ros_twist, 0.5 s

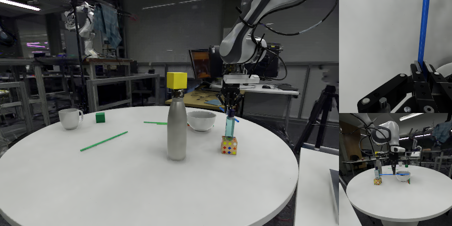R 456 -225 119, 1 1 -100, 79 62 1, 7. Camera 185 591 328, 58 -77 -26, -80 -60 1

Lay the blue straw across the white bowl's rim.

twist: {linear: {x: 0.114, y: -0.004, z: 0.018}, angular: {x: 0.00, y: 0.00, z: 0.00}}
gripper: {position: 0.000}
